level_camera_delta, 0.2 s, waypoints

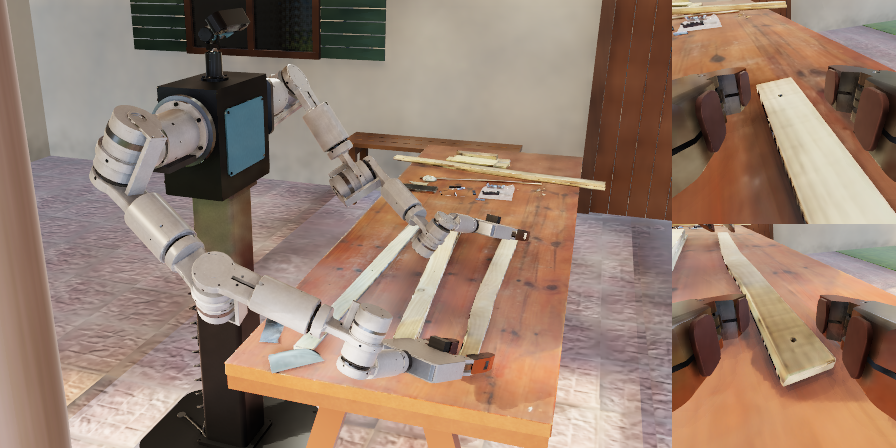R 316 867 1491, 64 34 69, 73 3 -69, 84. L 587 854 2259, 61 35 71, 75 3 -66, 92. Camera 888, 0 34 94, 100 0 0

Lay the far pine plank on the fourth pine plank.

R500500500500500500499 L500500500500500500499
